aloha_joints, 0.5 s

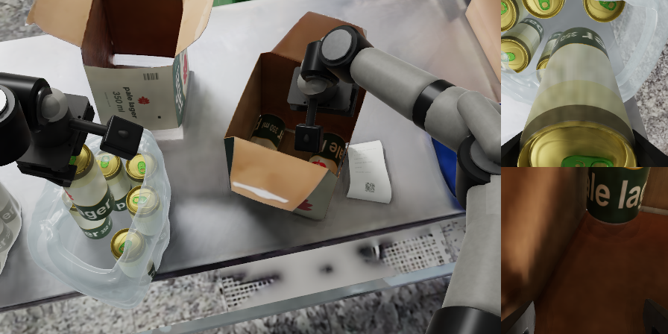R joints -76 31 -79 -66 -32 -28 -73, 524 -224 173, 9 -37 -92, 49 82 -29, 62. L joints -108 56 -91 -97 18 7 -80, 410 197 358, -2 3 -100, -93 37 3, 56. Camera -8 40 1100, 43 -10 -90, -22 -98 0
[-1.892, 0.979, -1.594, -1.690, 0.312, 0.121, -1.399, 0.62, -1.327, 0.540, -1.374, -1.144, -0.561, -0.497, -1.276, 0.69]

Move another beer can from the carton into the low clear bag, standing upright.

[-1.903, 0.960, -1.641, -1.674, 0.308, 0.095, -1.349, 0.50, -1.214, 0.489, -1.384, -1.076, -0.662, -0.453, -1.183, 0.69]
